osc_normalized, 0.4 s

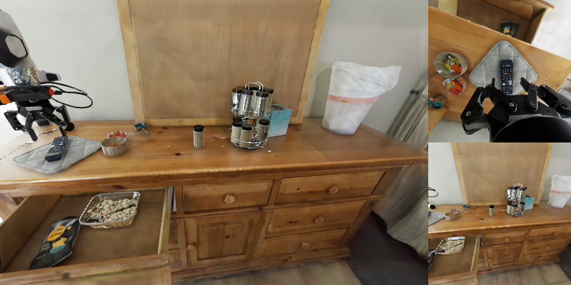R 575 256 81, 1 -2 -100, -53 85 -2, 73. Camera 98 -328 369, 88 5 -48, 8 -100 5

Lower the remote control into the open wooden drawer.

[-0.002, 0.000, -0.001, 0.005, 0.006, -0.004, -0.65]
